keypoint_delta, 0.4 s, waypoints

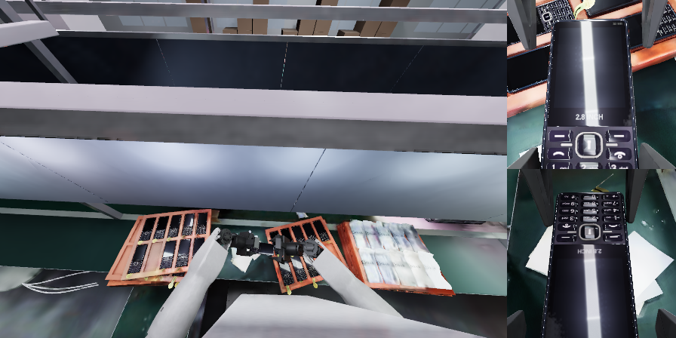R 100 830 135, -81 58 9, 13 3 99, 74. L 16 827 144, 70 71 -6, -13 3 -99, 55. Base. Camera 1005, 1 78 62, 100 -1 0

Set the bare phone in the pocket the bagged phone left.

R499501503502500510499499491 L500500500501500505499500496 B500500500
